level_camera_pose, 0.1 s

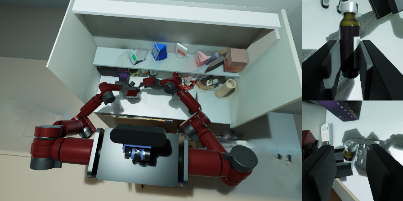R -31 1050 520, -73 65 22, 68 72 13, 29. L -81 1082 500, 66 71 26, 67 -39 -64, 17. Camera 1184, 2 93 36, 100 -2 0
R492763380427565522568572513029 L480770375566571526567461436017

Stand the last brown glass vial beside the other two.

R492762380427565522568573511030 L480770375568569526564462433013
